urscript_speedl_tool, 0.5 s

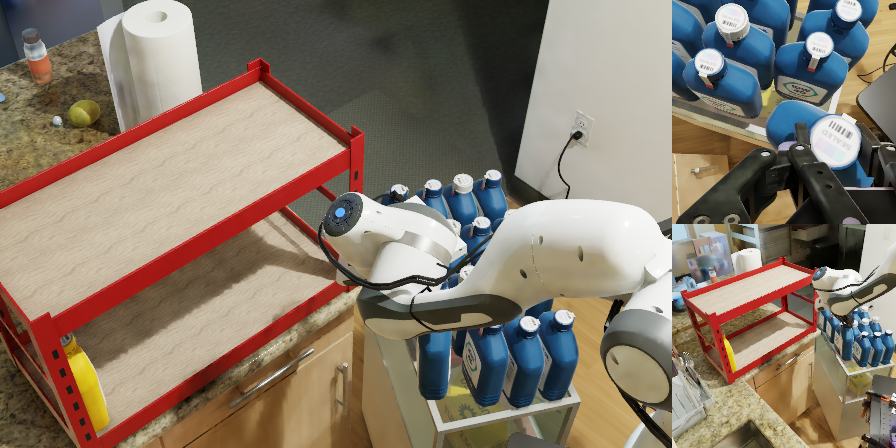R 166 1131 904, 46 86 21, 50 -5 -86, 38. Camera 1315, 0 72 70, 100 0 0

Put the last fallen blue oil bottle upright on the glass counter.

speedl(in_tool([-0.032, 0.010, 0.122, 0.00, 0.11, 0.05]), a=5)
rq_move(255)
